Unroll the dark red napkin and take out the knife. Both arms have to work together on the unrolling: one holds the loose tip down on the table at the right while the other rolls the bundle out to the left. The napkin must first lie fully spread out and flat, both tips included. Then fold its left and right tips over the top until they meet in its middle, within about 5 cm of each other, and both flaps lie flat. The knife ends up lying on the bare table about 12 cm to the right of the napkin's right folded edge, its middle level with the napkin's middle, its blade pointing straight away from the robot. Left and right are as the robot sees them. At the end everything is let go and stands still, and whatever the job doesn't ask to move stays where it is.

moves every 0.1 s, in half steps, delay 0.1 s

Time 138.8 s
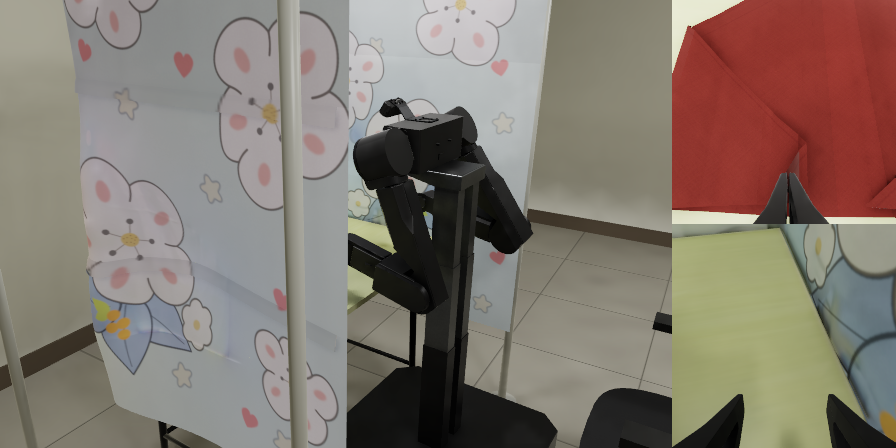C520 R555674763443550566575499566049e644659686 L470685667437565543556500583001e552670590

L505524503
L505518503
L505512503
L505512503
L505512503
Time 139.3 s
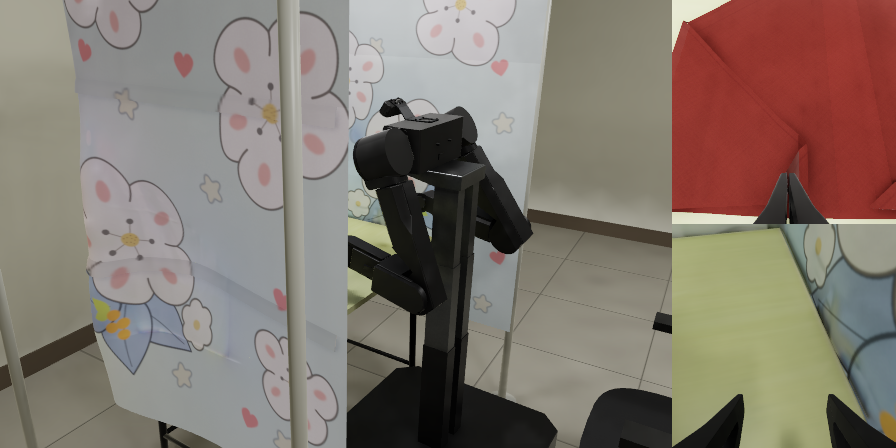C520 R555674763443550566575499566049e644659686 L471687668438565543557500582001e550670588

L502508502
L500504500
hold
hold
hold
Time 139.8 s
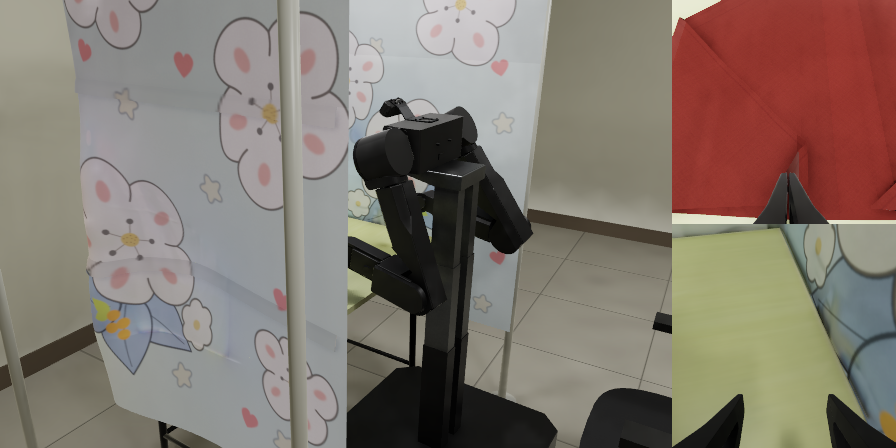C520 R555674763443550566575499566049e644659686 L471688668438566543557501582001e551670589

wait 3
L513502518500500500540
L524504537500500500540
L535508551504500497540
L535510555506498497519
L525514545502498498506e496508523
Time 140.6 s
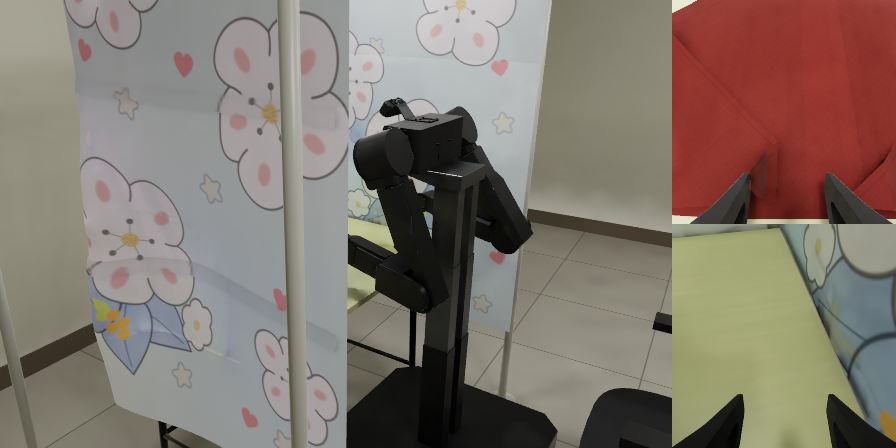C520 R555674763443550566575499566049e644659686 L476690674438566543558502582049e552671592

L522518537e482508511
L515520528
L501518518
L498510512
L496502511e486504502
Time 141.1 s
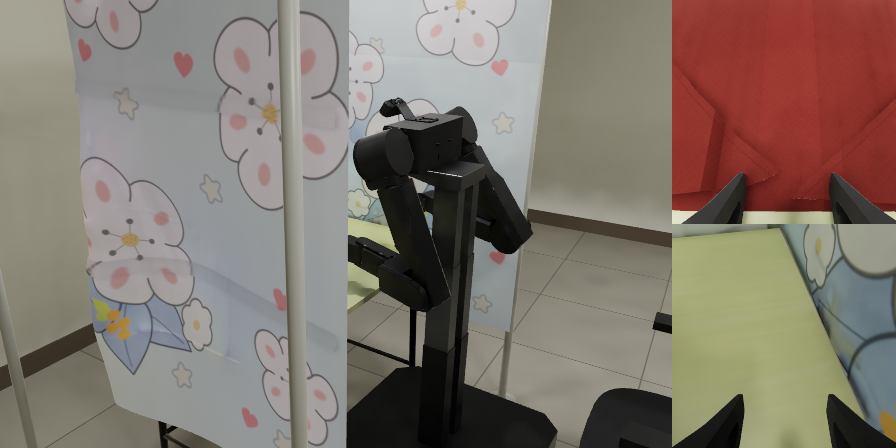C520 R555674763443550566575499566049e644659686 L481695679439567543557500582049e552671594

L493470505e478506500
L490438504
L483402497505502505500
L473374496509500509500
L466362493508498511500
